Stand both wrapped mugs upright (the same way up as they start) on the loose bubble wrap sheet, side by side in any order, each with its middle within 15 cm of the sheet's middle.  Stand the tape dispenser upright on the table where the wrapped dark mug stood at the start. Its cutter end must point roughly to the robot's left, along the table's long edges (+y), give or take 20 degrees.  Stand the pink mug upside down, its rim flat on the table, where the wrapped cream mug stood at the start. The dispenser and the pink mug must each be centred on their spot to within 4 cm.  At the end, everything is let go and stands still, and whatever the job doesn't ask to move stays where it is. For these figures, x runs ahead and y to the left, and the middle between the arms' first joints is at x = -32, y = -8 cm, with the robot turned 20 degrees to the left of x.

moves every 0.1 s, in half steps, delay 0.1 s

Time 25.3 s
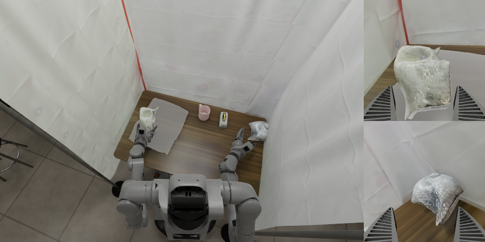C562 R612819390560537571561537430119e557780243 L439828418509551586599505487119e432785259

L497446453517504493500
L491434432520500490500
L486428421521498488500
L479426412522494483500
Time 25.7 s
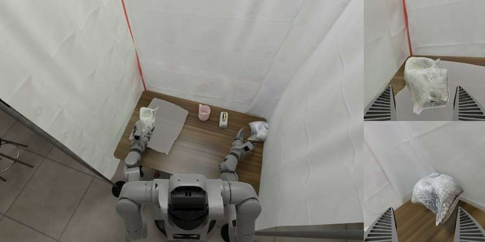C562 R612819390560537571561537430119e557780243 L436815409511539592599503487119e434779245

L474426410521490479500
L472436416517490481500
L475444426516492483500e520432424
L483462447511494488500e495446445
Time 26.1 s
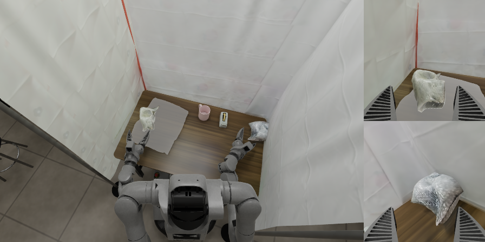C562 R612819390560537571561537430119e557780243 L431800393510523597599492492119e442768226

L486478465505496495500
L493490483
L496494493
L499496496
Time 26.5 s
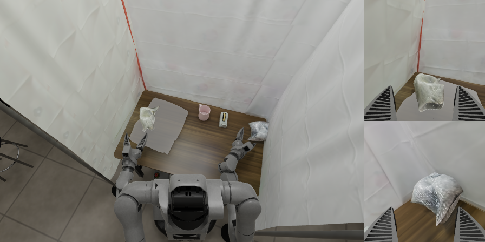C562 R612819390560537571561537430119e557780243 L429796387508520598599488494119e442762220

hold
hold
hold
hold
hold
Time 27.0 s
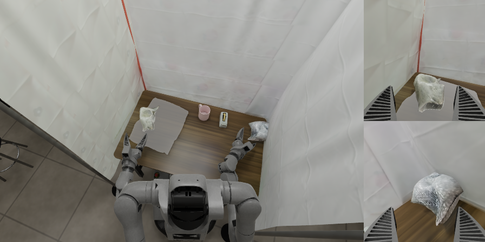C562 R612819390560537571561537430119e557780243 L429795387508520598599488494119e442761220

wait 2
R505510509500502500500
R509520518
R516530533502504499500e466516543
R520536542502506499500e460520557
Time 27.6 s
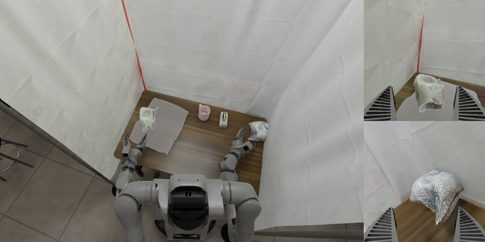C562 R613822392560538570560537429119e556782246 L429795387508519598599488494119e442761220

R500530544
R484512546
R471498546
R469496544e461506544
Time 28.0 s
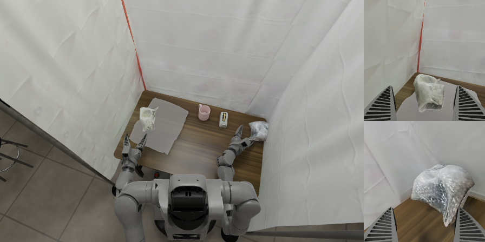C562 R613827400562538569558537428119e550785256 L429795387508519598599488494119e442761220

R469496544e458504543
R469500544
R471488531
R469476517
